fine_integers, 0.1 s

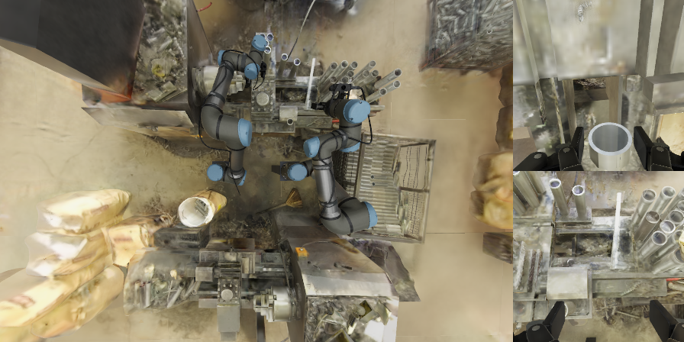R 372 -351 1329, 46 -3 -89, -2 -100 2, 87. L 639 70 1049, -13 26 -96, -99 2 14, 55. Camera 51 10 2105, -4 -1 -100, 0 -100 1
37166,-35059,132939,30268,-234,7372,8723,63938,7013,104864,-21021,21780,4235,5533

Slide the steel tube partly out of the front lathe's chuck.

37167,-35059,132943,30268,-234,7373,8726,63947,7128,104593,-21028,21805,4233,5613
